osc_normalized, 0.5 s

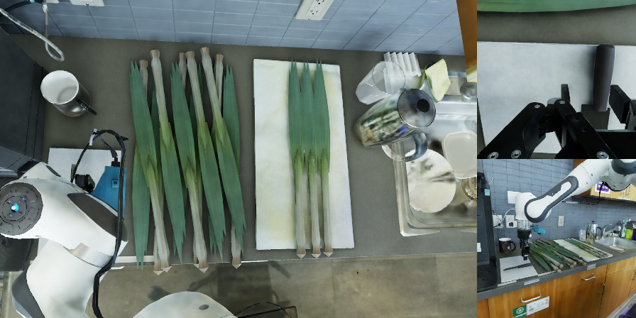R 552 360 189, 4 1 -100, -99 17 -4, 46. Camera 489 141 998, 15 -16 -97, -16 -98 14

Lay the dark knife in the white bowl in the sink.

[-0.005, 0.007, -0.001, -0.002, 0.006, -0.007, -0.06]
